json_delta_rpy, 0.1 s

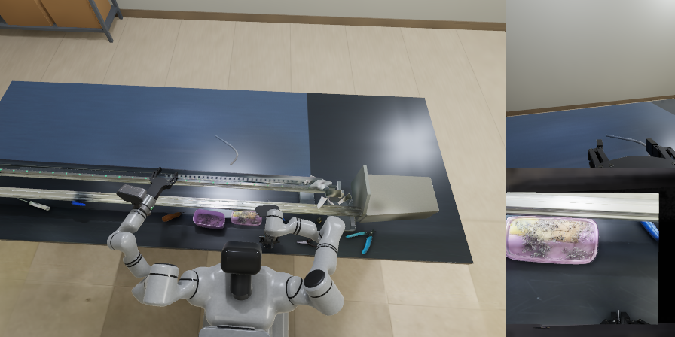R 226 -96 9, 0 1 -100, 5 -100 -1, 8. L 427 337 269, 93 -23 -27, -24 -97 2, 66. Camera -95 -34 1325, 47 2 -88, 5 -100 0

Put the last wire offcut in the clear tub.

{"right": {"position": {"x": 0.1, "y": -0.8, "z": -0.8}, "grip": 0.00}}
